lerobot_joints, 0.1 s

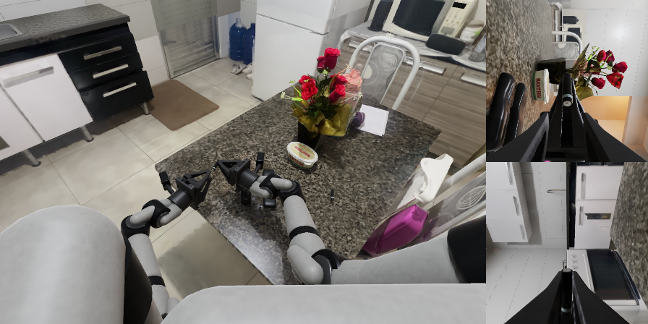R joints 5 -25 9 -70 39 49 -30, 593 119 129, 61 79 0, -1 0 -100, 9. L joints 15 -1 26 -94 69 63 -24, 541 158 128, 80 -61 -1, 0 0 100, 30. Torso joints 693. Base. Camera 67 60 685, 69 -1 -72, -1 -100 1
{"right_j1.pos": 5.1, "right_j2.pos": -25.2, "right_j3.pos": 8.9, "right_j4.pos": -70.0, "right_j5.pos": 38.8, "right_j6.pos": 49.4, "right_j7.pos": -30.3, "right_grip.pos": 10, "left_j1.pos": 14.7, "left_j2.pos": -1.1, "left_j3.pos": 25.5, "left_j4.pos": -93.8, "left_j5.pos": 69.3, "left_j6.pos": 63.0, "left_j7.pos": -24.0, "left_grip.pos": 34, "t1.pos": 692.8, "forward.pos": 0.0, "left.pos": 0.0, "turn_left.pos": 0.0}

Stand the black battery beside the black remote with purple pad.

{"right_j1.pos": 5.1, "right_j2.pos": -25.1, "right_j3.pos": 8.9, "right_j4.pos": -70.0, "right_j5.pos": 38.9, "right_j6.pos": 49.4, "right_j7.pos": -30.1, "right_grip.pos": 2, "left_j1.pos": 14.2, "left_j2.pos": -1.4, "left_j3.pos": 25.5, "left_j4.pos": -93.2, "left_j5.pos": 69.3, "left_j6.pos": 62.6, "left_j7.pos": -24.1, "left_grip.pos": 35, "t1.pos": 692.8, "forward.pos": 0.0, "left.pos": 0.0, "turn_left.pos": 0.0}
